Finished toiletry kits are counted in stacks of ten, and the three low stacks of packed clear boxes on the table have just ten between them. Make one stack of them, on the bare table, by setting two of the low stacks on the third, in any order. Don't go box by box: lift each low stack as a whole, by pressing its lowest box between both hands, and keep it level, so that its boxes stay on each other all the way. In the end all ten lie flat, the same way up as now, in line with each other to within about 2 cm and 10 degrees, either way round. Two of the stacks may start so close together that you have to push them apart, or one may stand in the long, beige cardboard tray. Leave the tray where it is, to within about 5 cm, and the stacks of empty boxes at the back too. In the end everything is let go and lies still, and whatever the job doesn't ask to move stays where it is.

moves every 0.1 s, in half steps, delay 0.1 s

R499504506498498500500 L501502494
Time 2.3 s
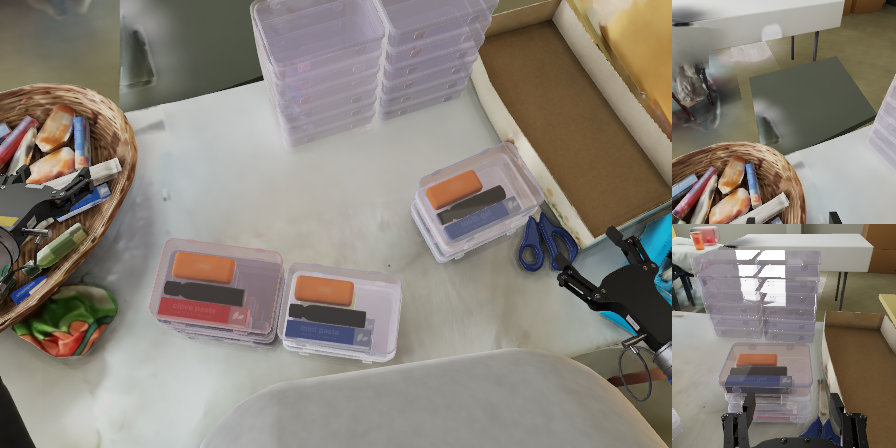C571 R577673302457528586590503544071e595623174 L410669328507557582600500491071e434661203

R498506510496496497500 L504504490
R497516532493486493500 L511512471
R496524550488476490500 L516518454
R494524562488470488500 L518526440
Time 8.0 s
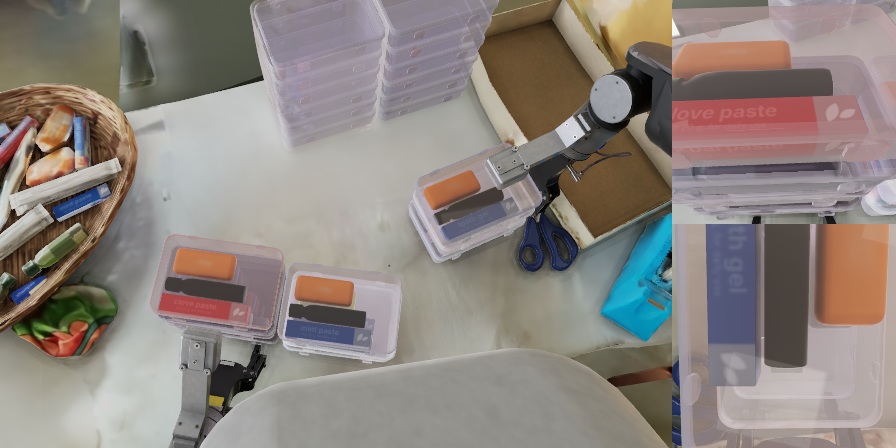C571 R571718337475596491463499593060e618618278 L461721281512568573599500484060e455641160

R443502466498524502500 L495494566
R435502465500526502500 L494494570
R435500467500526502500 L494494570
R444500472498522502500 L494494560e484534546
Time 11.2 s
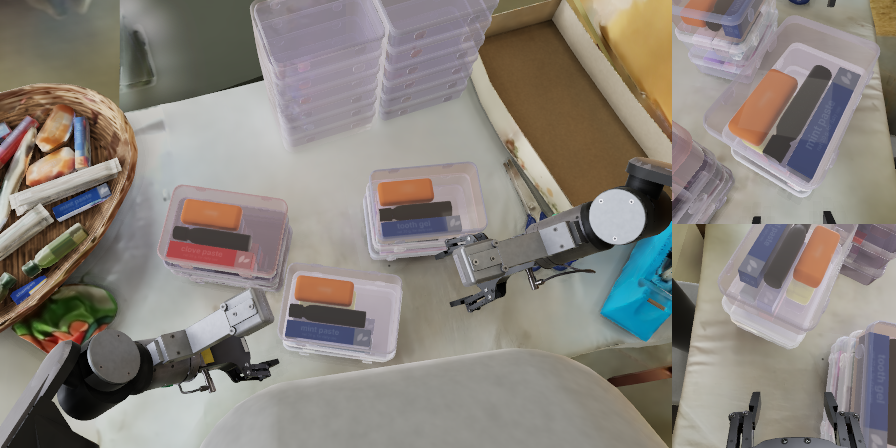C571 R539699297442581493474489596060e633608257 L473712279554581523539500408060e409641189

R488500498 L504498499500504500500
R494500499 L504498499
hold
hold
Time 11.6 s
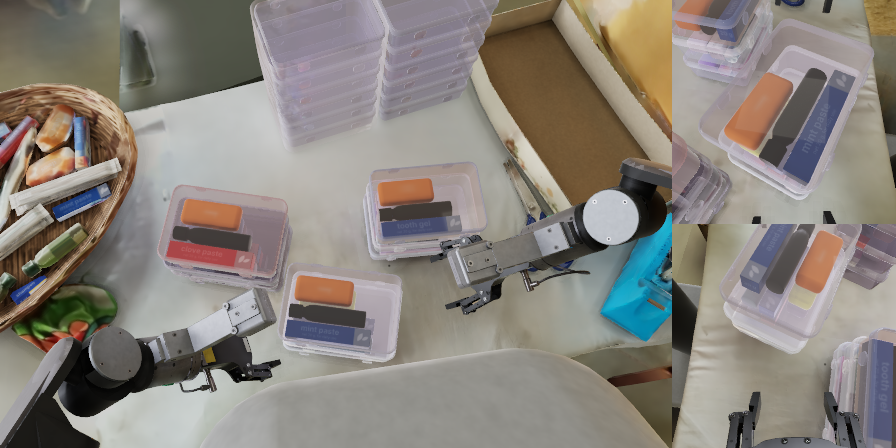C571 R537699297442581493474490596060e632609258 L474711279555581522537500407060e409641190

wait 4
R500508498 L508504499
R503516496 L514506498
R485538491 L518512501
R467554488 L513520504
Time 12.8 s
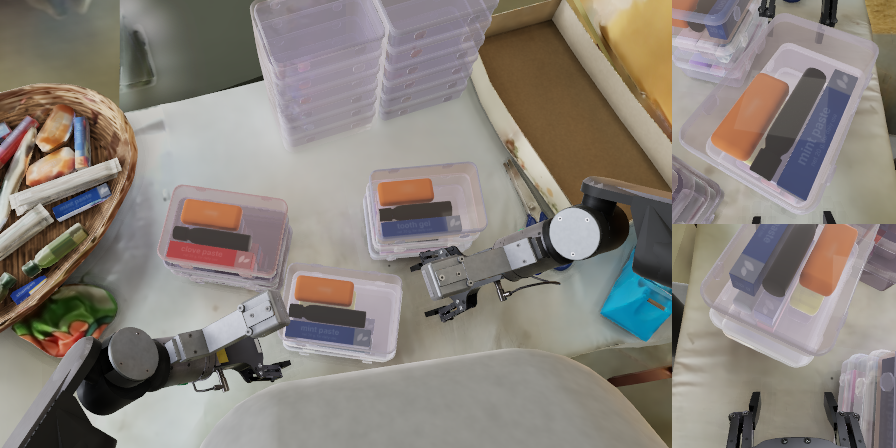C571 R530710296442581493473489596060e628617262 L478715279555581521537500407060e411644191

R465540492498500502495 L511514504500500500495
R458544495500500502495 L513518506500500500495
R463532492500500502495 L517512507500500500494
R475514492 L517506505
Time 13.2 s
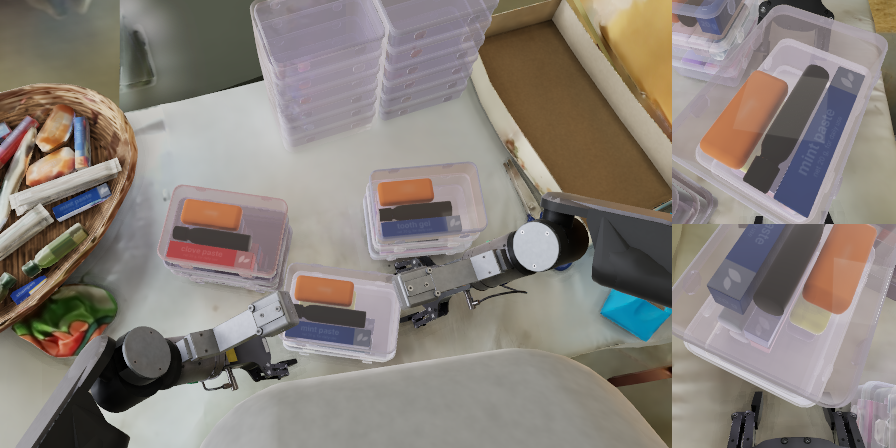C571 R522718295441580493473489596055e623625265 L480719280555581521536500407055e413646192

R487504494 L516500503500500498500
R485498493499498504500e495514495 L514496500501500496500
R485496491499498504489e497512493 L513496498501502494490
R485496491497498504489 L513496498501502494490
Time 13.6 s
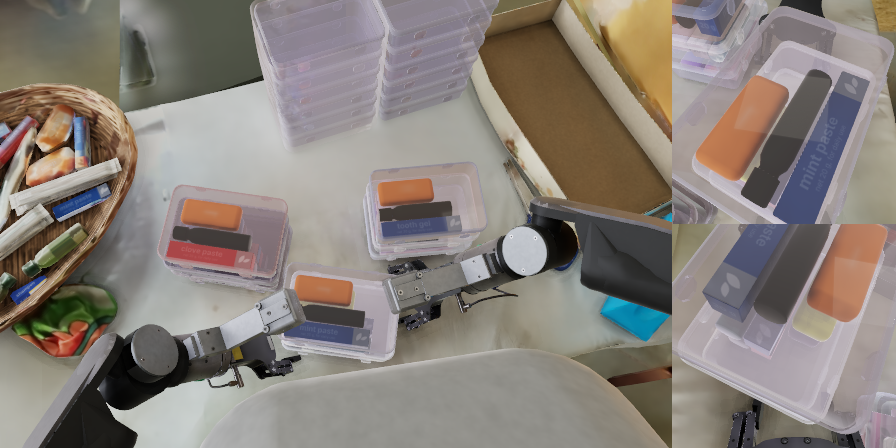C571 R521719294441581493473489596052e622627265 L481719281554581522536501407051e414647193

R485490493499498506488 L517490495499502496488
R485482495501498506492 L519484493499502496491
R489464496501500506492 L523466494501502494491
R490448498501500506493 L527450496501502494492
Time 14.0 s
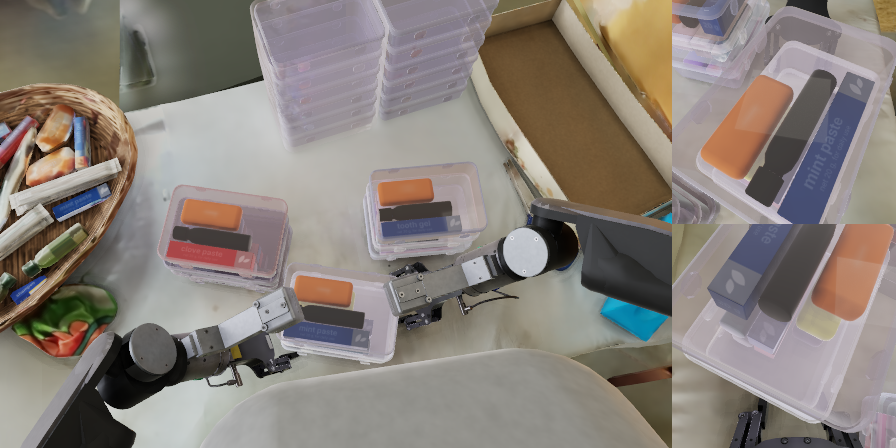C571 R521718293441581492473490596044e623626264 L481717281554581522537500407045e413647193

R490436498501498506493 L527438496501504494490
R490428500501498506493 L525430494501504494490
R487442502 L523444496501504494490
R486460502 L521462495501504494490
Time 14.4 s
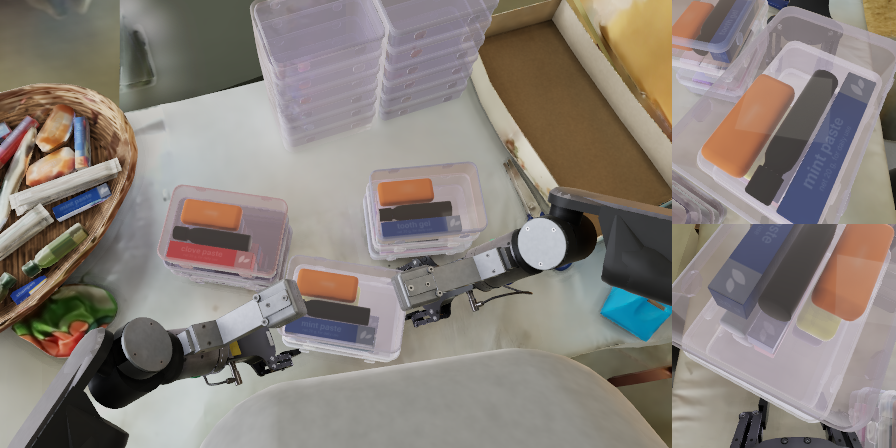C571 R522708293441580492473490596043e625622263 L482707281554581522537501407044e411645193

R484474499 L519478493501504494490
R484482499501498504504 L519484495501502494490
R484486499 L521488494501502494490
R484486499 L521490494501502494490
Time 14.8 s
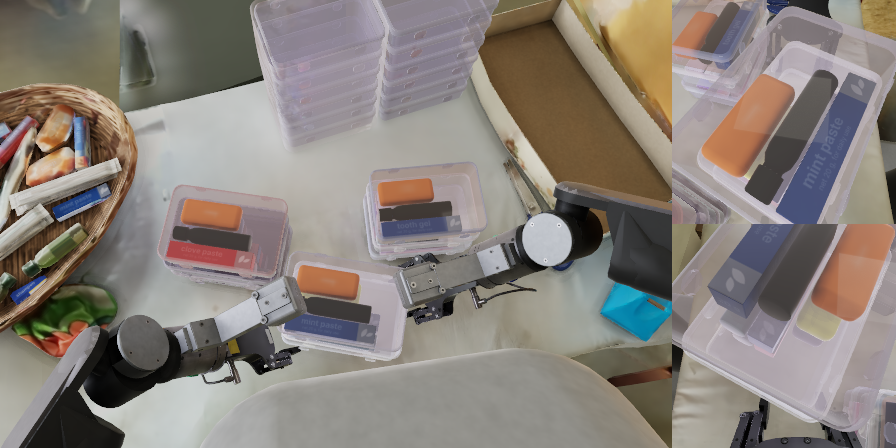C571 R522707293441580492473490596042e626621263 L482706281554581522537501407044e411645193

R482486499 L519490493499504494490
R482486499 L519490493499504494490
R482486499501498506500 L519490495501504494490
R482486499501498506500 L519490493501502494490
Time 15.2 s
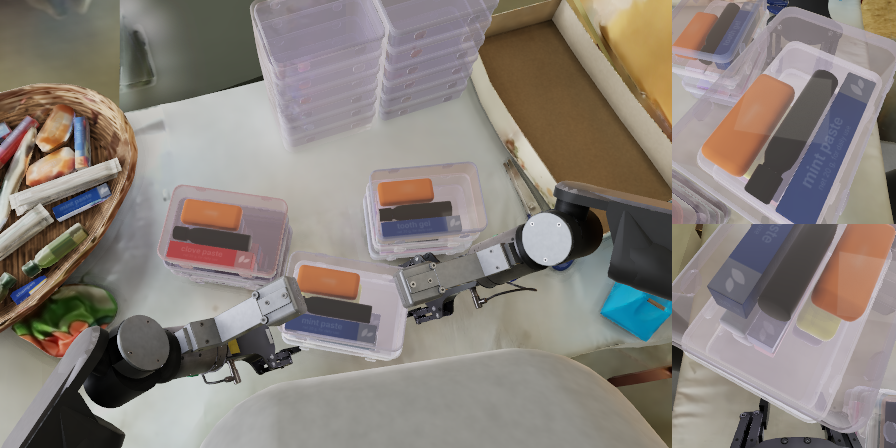C571 R523707293441581492473490596042e626621263 L482706281554581522537501407044e411645193

R482486499501498506500 L519490493499502494490
R482486499501498506500 L519490493499504494490
R482488499 L519490493499504494490
R482488499 L521490494501504494490
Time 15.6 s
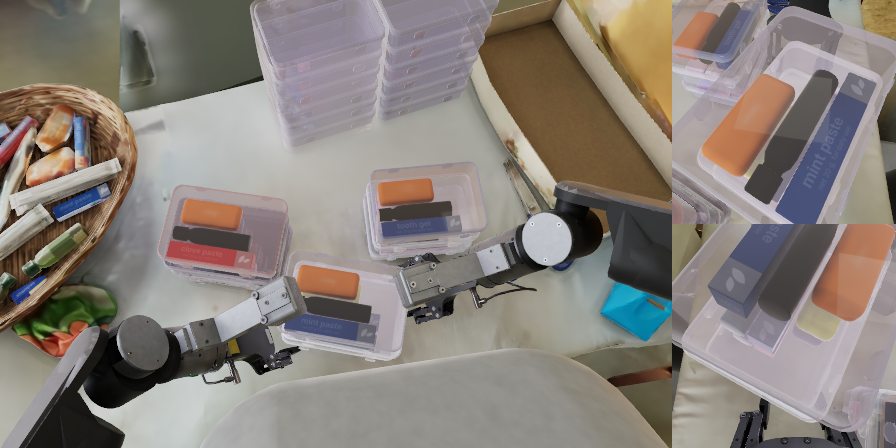C571 R522707293441581492473490596042e626621263 L482706281554581522537501407043e411645193

R482488499 L521490494501504494490
R482488499 L519490493501504494490
R484482499 L521486494501504494490
R486478500 L523482494499504494490
R495456503 L531458497499504494490
R503434507 L536438500501502494490
R505412521 L538414513503504494490
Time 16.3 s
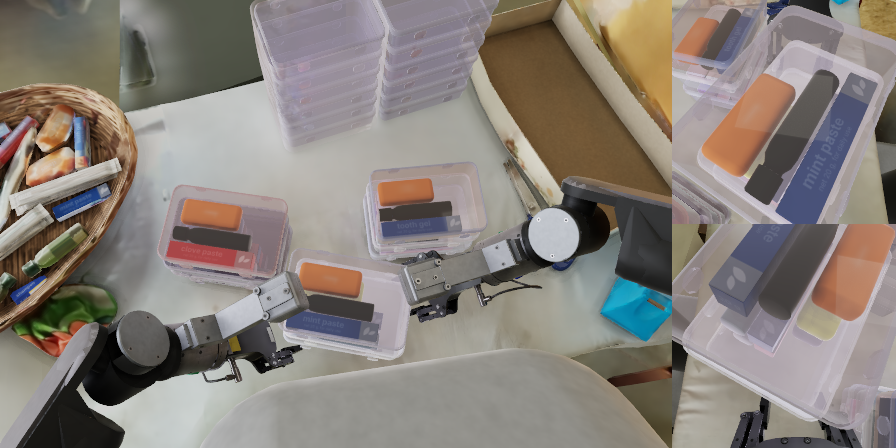C571 R524702293441580491473491596041e627618262 L483702281554581522537500407043e410645195

R503400529 L537400522501504494504
R492394545506500503500 L524394539503504494490
R485398552 L515396545503506494493
R466404559505498505500 L495404552503506496494
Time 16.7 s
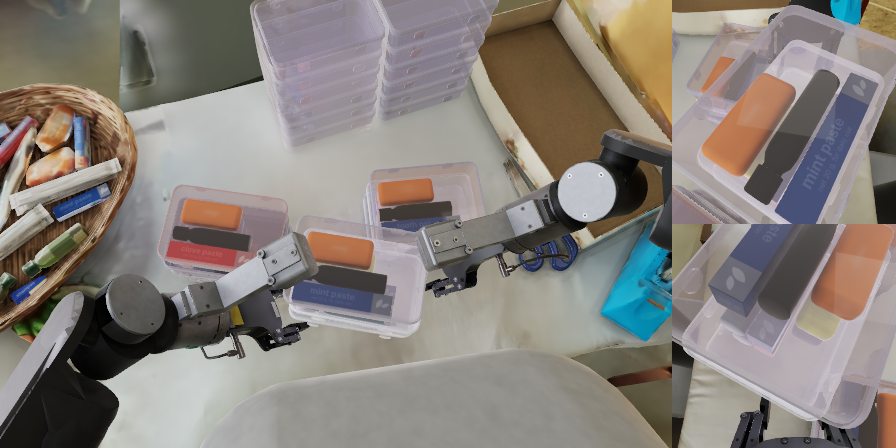C571 R526683301442581491473491596041e629613264 L486682289554581521537499407042e407645206

R449412560503498505500 L478412555505504497493e459462576
R436428554503498507500e459540552 L465434549e454450553
R428442542505496507500e452540553 L457454539502504500504
R432456531503498507500 L462466530
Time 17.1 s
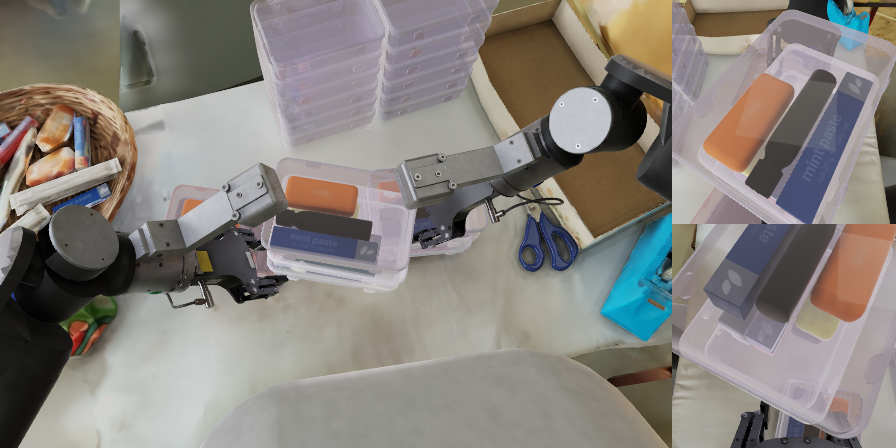C571 R519672311442581492473491596040e624616270 L479670298555581522537500407042e401639217

R429464526501496506500 L457472525
R421472523501496506500 L450480522501504496500e468452499
R422476519501496504500 L450484518e466446496
R419486513501496504500 L449496512
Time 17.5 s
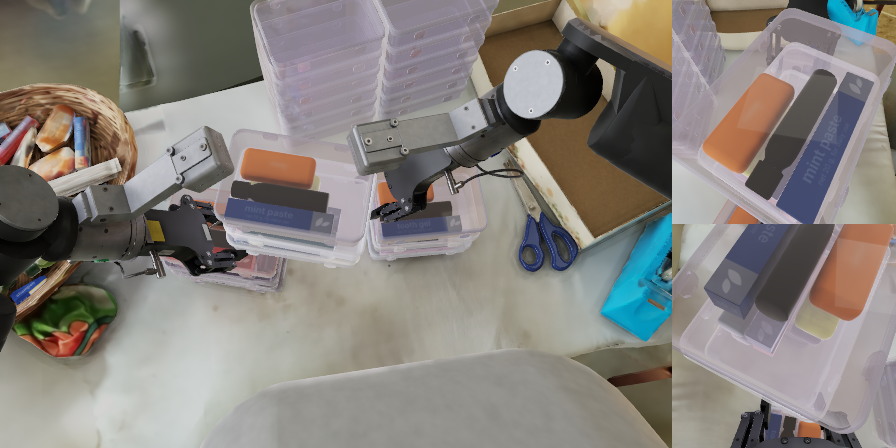C571 R508667317442581492474490596040e614621280 L467666304555581522537500407042e396632218

R415494508501496504500 L446504507
R418498504501496504500 L451506504e478458484
R421506499501496504500 L453514500499504496490e479456482
R426512495501496506500 L458520497
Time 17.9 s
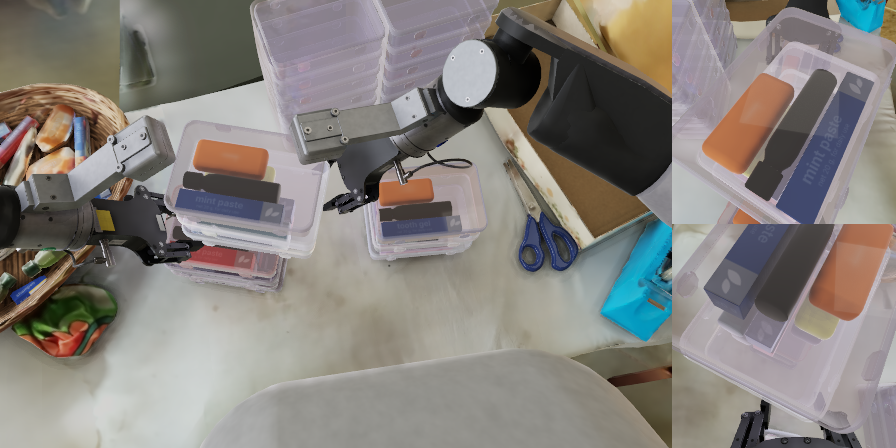C571 R493669320442581493474490596040e603625288 L452668308554581522537501407041e392623215

R436510493501496504500 L468520495499504496504
R451512490499496504505 L483522491499502494500
R461512491 L493520493499502494500e493480493
R467512490 L499516494e492480497
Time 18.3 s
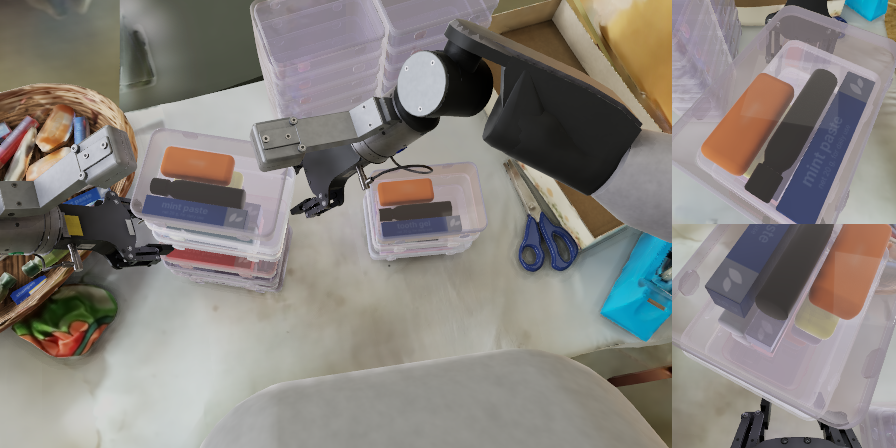C571 R485673320442581492474490596040e596627291 L444673307554581522537501407041e390620213

R473504489 L507508493
R481502493 L513506496501504496490
R485504493 L515506496
R487506494 L515508496501504496504
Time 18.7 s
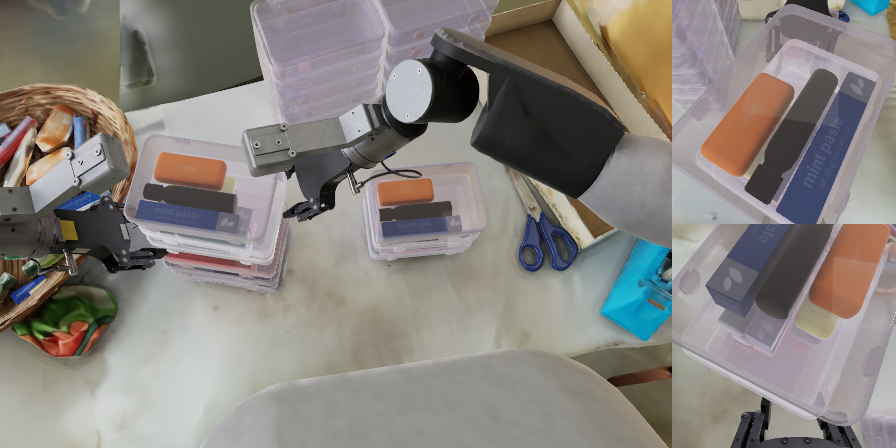C571 R483676320441581492473490596040e594629291 L442676307554581522537500407041e389617213

R489506494 L515508496
R490504496502500502500 L515506496e497490504
R491502494 L515504496e495486503
R491500494 L515502496
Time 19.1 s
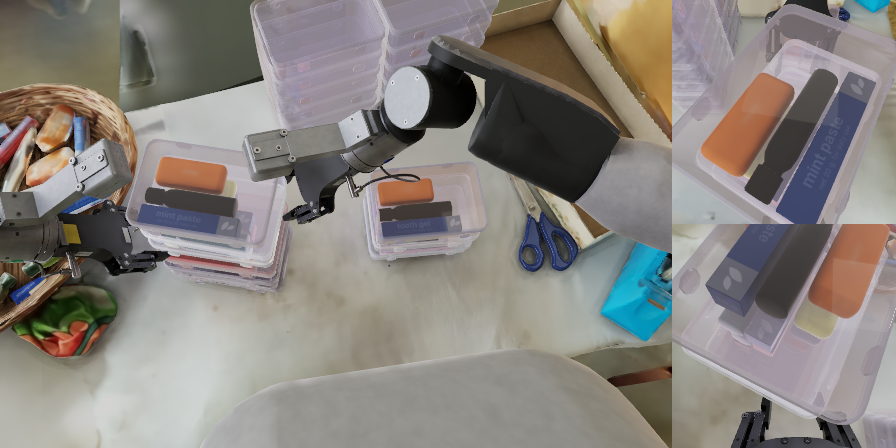C571 R483678320441581493474490596039e594630290 L442678307554581522537500407041e389617213

R493502495 L515502496
R493502495 L515502496
R493500495 L515502494
R493498495 L515502494
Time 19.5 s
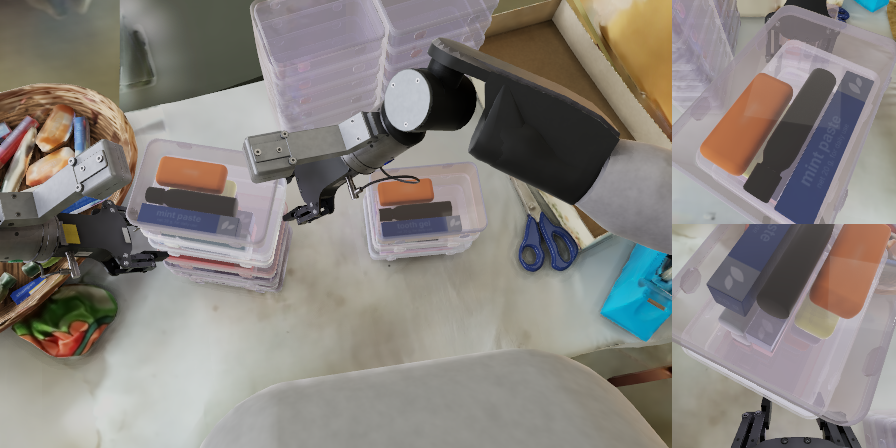C571 R483678320441580493474489596039e594630290 L442678307554581522536501407041e389616213

R493498495 L515502494
R493498495 L515500494
R493500495 L515500494
R493500495 L515502494
R493498495 L515502494
R493498495 L515500494
R493498495 L515500494
R493498495 L515502494
R493500495 L515502494
R493500495 L515500494
R493500495 L515500496
R494500497 L515500496
R496502497500500500514 L511502496498500498514
R500502500 L507502497
